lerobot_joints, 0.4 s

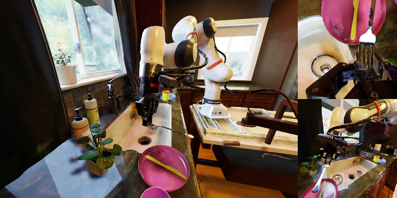R joints 18 29 41 -102 -19 135 83, 398 571 160, 2 21 -98, 33 92 21, 25. Camera 309 934 377, 21 -93 -31, -97 -22 0
{"j1.pos": 17.6, "j2.pos": 28.9, "j3.pos": 40.8, "j4.pos": -102.2, "j5.pos": -18.7, "j6.pos": 134.7, "j7.pos": 83.1, "grip.pos": 29}

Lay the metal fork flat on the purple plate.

{"j1.pos": 30.2, "j2.pos": 43.0, "j3.pos": 32.1, "j4.pos": -89.4, "j5.pos": -23.7, "j6.pos": 134.0, "j7.pos": 89.3, "grip.pos": 0}
